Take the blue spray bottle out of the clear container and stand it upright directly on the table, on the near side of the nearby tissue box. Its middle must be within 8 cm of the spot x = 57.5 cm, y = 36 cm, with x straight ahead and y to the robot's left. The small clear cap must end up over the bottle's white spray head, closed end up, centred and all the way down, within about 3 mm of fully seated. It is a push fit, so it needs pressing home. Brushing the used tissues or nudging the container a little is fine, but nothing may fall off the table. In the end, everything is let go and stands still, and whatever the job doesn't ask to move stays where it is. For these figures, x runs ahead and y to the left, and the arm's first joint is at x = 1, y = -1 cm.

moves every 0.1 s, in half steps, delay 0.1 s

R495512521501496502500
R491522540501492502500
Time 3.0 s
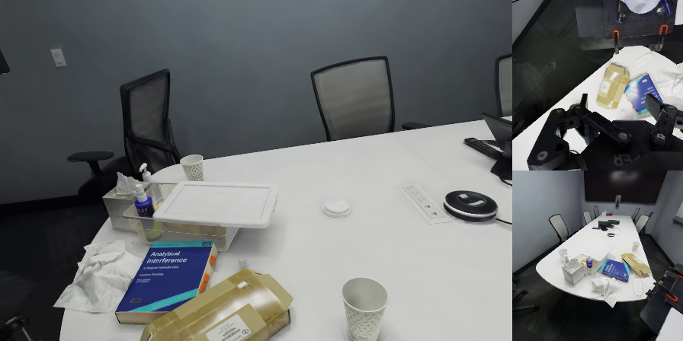C527 R427519338513598486423519560087e339465258

R486536565503490503500
R482546583503488503500
R482546579503492503500
R481546582503494503494
R482548585503494503494
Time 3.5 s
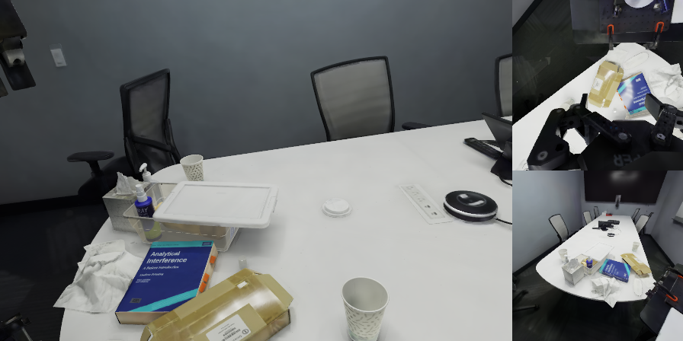C527 R424525348512598488418517555086e343462260

R482548590503494503500
R484538568503496503500
R485538569503496503500
R485538574505496502500
R480542586505494502500
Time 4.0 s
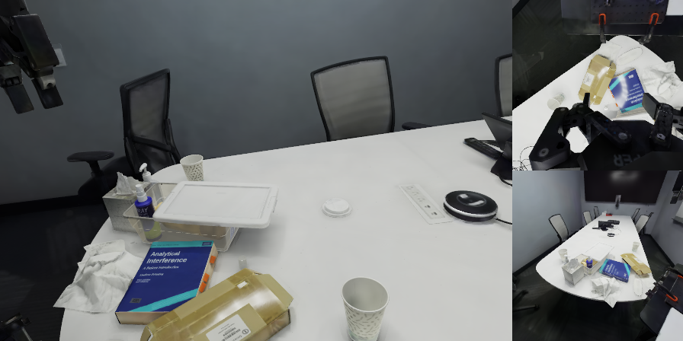C527 R422533361511599489416516551081e349457267

R484534568
R483536570503496503500
R484536578503496503500
R482538590504496505500
R486528571
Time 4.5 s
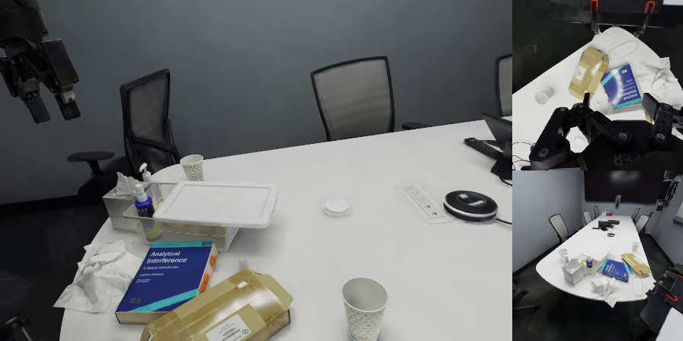C527 R418540373511599490413514548081e354453274

R485532576503496503494
R485534580503496503494
R480540590503494503500
R485530574
R485532576504496505500
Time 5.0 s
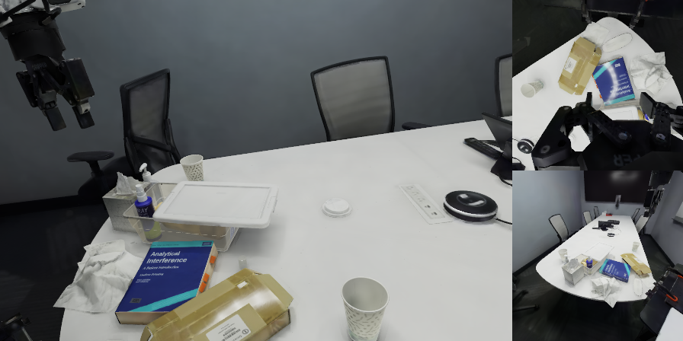C527 R415547385510599491411513544075e360450284

R485534582504496505500
R483540592504496505500
R485532574
R481534577503496503500
R484536583504496505500
